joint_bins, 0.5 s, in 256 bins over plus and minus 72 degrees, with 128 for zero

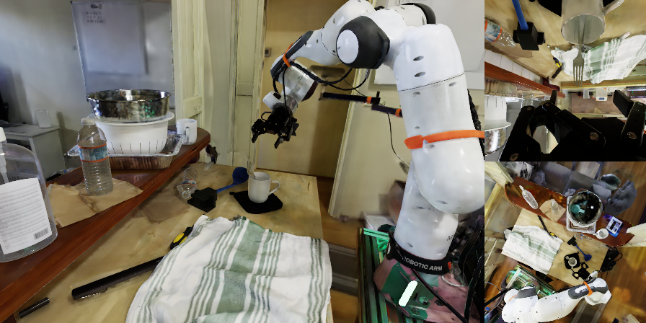R joints -4 22 -46 -106 54 77 -146, 469 -207 228, 15 80 -58, -99 16 -2, 88. Camera 226 639 507, 33 -87 -37, -93 -37 5

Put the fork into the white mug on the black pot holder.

128 128 128 128 128 128 129 255
